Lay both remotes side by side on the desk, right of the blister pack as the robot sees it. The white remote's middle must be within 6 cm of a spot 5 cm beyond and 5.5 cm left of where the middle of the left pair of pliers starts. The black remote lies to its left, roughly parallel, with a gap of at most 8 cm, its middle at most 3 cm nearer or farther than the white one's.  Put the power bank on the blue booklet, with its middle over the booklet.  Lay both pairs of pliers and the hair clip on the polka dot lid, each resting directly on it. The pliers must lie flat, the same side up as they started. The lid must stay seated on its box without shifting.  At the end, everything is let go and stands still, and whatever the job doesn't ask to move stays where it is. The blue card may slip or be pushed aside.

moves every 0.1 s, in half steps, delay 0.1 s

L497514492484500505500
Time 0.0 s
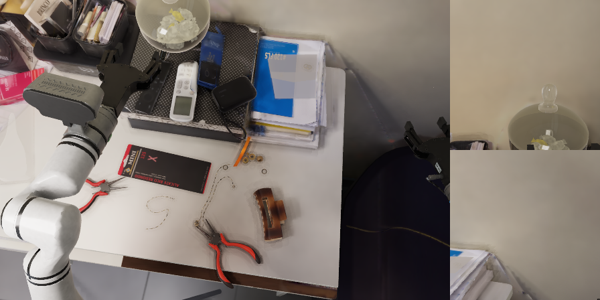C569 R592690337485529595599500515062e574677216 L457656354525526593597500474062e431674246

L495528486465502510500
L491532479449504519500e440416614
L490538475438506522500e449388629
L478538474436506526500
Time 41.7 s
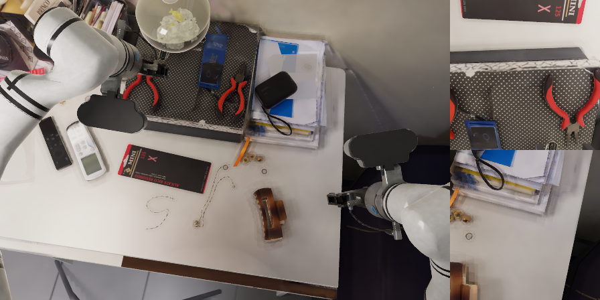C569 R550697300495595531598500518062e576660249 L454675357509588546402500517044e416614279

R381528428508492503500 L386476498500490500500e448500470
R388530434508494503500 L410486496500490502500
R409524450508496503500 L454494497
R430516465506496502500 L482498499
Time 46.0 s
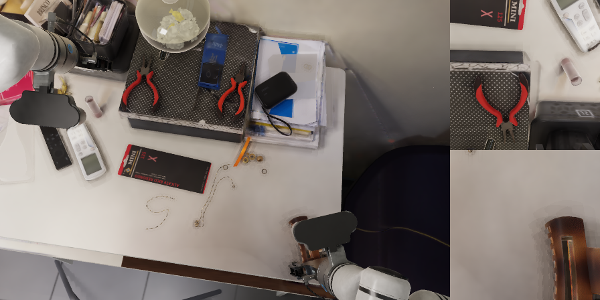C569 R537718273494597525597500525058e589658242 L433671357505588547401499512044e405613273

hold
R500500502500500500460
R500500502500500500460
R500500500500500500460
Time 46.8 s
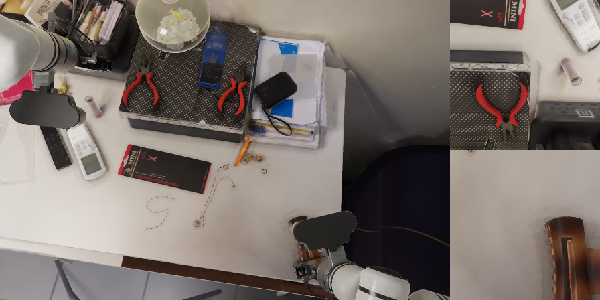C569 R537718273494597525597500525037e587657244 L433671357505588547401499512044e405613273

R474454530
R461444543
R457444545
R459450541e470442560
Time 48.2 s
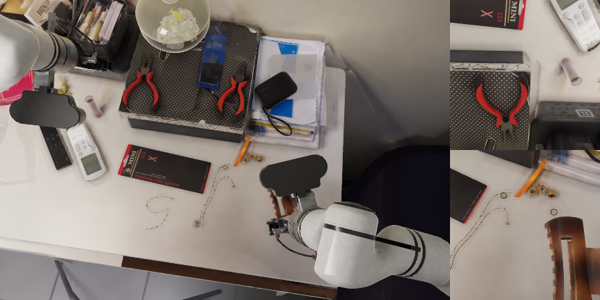C569 R519699294491596528596500528037e573641263 L433671357505588547401499512044e405613273

R413460596514488507490
R413462598514488507490
R411468598514490507490
R411470598514490507490
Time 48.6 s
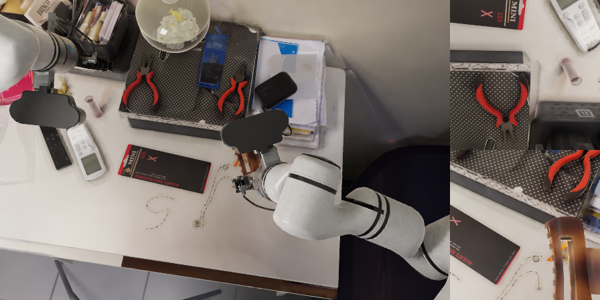C569 R502692314484592536593502537037e561635268 L433671357505588547401499512044e405613273

R409476598514488507490
R411482598514490507490
R413488592514490507490
R416490588514490505490
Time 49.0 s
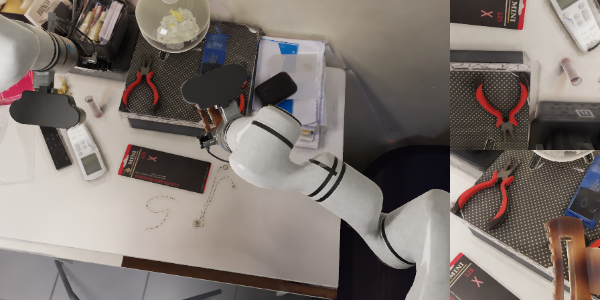C569 R485688335477587543590502544037e547629270 L433671357505588547401499512044e405613273

R437512564508494505490
R457532537
R479538517
R485528507
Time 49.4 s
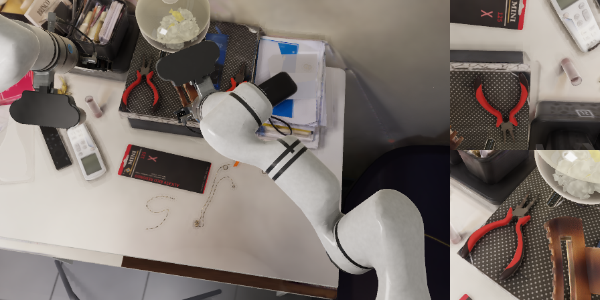C569 R476692345474585546588502547037e534625268 L433671357505588547401499512044e405613273

R492514501
R496506498
R496502498
hold
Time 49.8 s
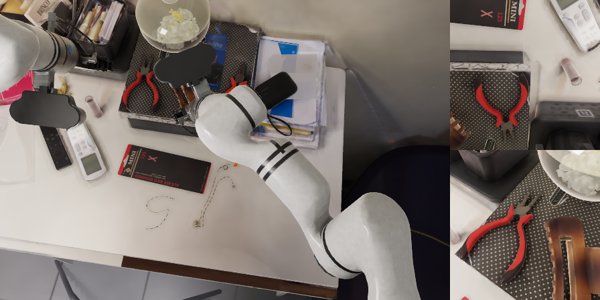C569 R475694346474585546588502547037e532625267 L433671357505588547401499512044e405613273

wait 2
R500500500500498500519
R500498500500498500519
R500498500500500500517
R500498500500500500505
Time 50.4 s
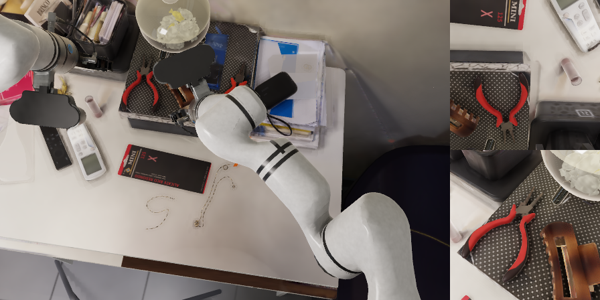C569 R475694345474585546588502547052e532626267 L433671357505588547401499512044e405613273

hold
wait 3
R507482488
R514462477
R528440466
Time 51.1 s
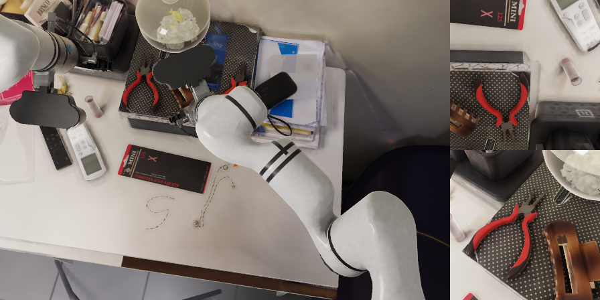C569 R475690342473585545588502548055e536625268 L433671357505588547401499512044e405613273

R535426454
R535422454
R535426456
R527440464
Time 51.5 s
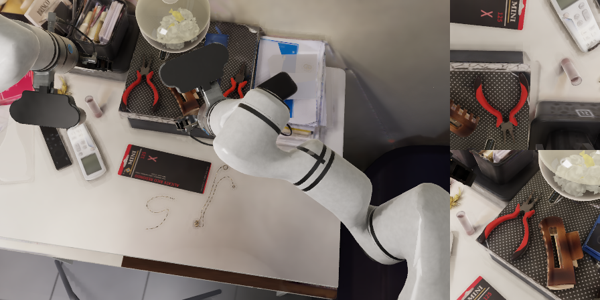C569 R481675332473585545588502548055e546623271 L433671357505588547401499512044e405613273

R522454473
R513478487
R504494496
hold
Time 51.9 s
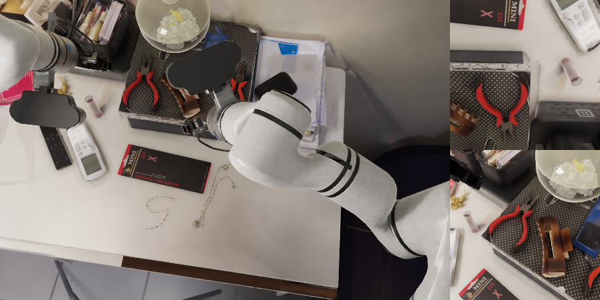C569 R484670329474585546588502548055e550620271 L433671357505588547401499512044e405613273

hold
hold
hold
hold
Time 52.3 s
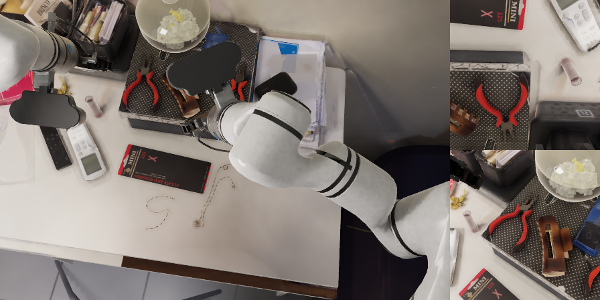C569 R484669329474585546588502548055e550620271 L433671357505588547401499512044e405613273

hold
hold
hold
hold
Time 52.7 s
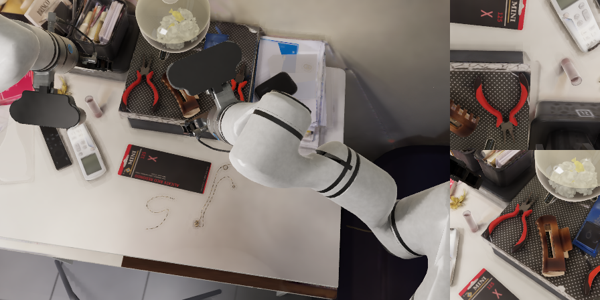C569 R484670329474585546588502548055e550621271 L433671357505588547401499512044e405613273

hold
hold
hold
hold
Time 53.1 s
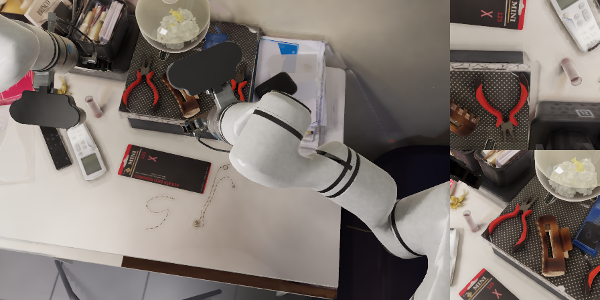C569 R484670329474585546588502548055e550621271 L433671357505588547401499512044e405613273

done
